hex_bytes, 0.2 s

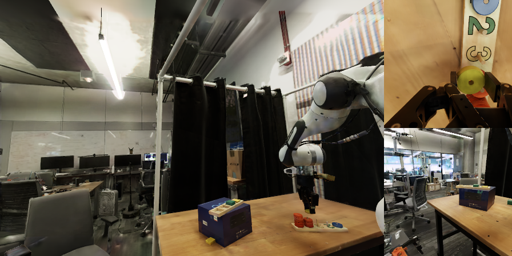R 566 313 817, -1 100 -2, -13 -2 -99, 36. Camera 389, 1 -15 99, 100 5 0

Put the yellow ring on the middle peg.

82A85E82B800800800FE7
